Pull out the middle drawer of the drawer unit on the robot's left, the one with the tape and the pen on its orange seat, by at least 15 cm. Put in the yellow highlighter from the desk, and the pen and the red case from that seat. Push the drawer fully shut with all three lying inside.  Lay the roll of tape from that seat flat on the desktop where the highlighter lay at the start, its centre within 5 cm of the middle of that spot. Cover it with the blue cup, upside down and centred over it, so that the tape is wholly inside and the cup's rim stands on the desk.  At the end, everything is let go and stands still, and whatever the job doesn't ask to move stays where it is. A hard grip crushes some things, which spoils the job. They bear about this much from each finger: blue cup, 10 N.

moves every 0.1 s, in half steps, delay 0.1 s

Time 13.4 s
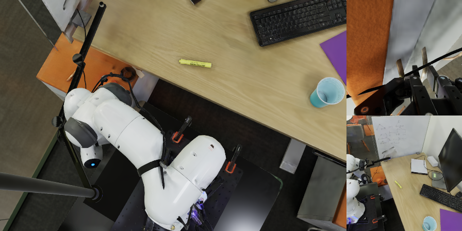C577 R398930355474558577493578438010e444777313

R493514506500500502490
R493514506500500502491
R493514506500500502491
R493514506
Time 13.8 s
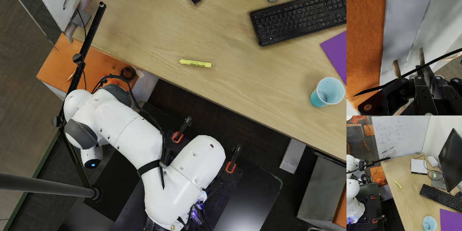C577 R398930355474558577493579439009e444777313

R493514506
R493514506
R493514506
R493514506
R493514506
R493514506
R493514506
R493514506
R493514506
R491510498492500502491
R487506491484500504491
R483504482476500504491
R481500472468500506491e497466513
R477498456461500508491e498460517
R500500500500500500491
hold
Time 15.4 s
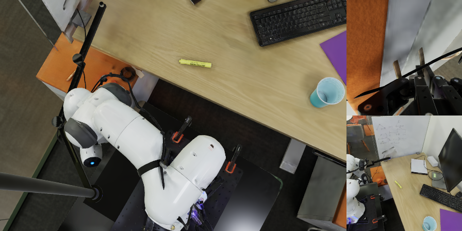C577 R398930355474562574492575434009e444776313

R504500509506500500491
R504500509
R504500509
R504500509e514508515
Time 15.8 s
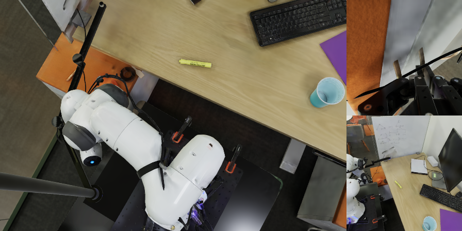C577 R398930355474561575493576435009e443775312

R504500509e514508515
R500502500500502502491
R496502491499502504491
R491504480495500505491
R486504470493500506491
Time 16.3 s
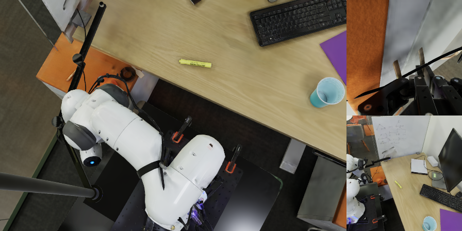C577 R398930355474561575492576436009e443776312

R482504463492500508491
R481506455490498509491e494496493
R481506455490498509491e491494490
R477506450488498509491
